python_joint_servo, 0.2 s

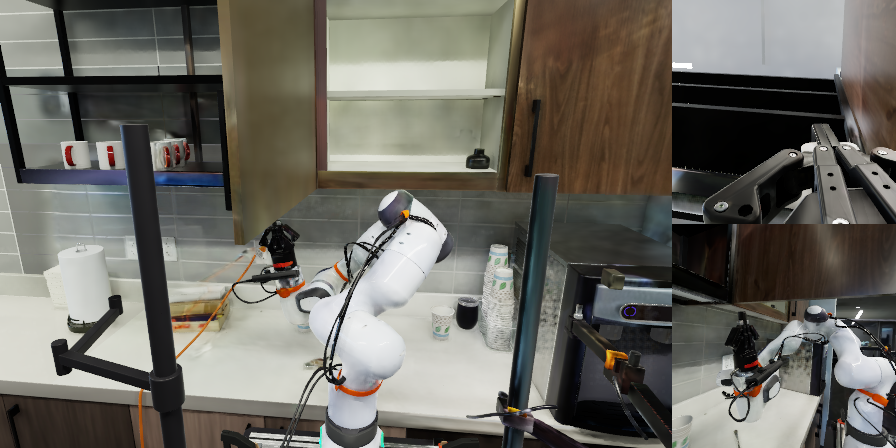R joints -48 49 66 -143 101 57 -85, 371 264 542, 2 20 98, -3 -98 20, 1. Camera -768 -43 827, 96 10 -26, 10 -99 0
arm.servo_j([-0.830, 0.851, 1.145, -2.493, 1.755, 0.994, -1.476])
arm.gripper.move(0.001)

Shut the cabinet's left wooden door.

arm.servo_j([-0.876, 0.892, 1.201, -2.497, 1.767, 0.936, -1.523])
arm.gripper.move(0.000)
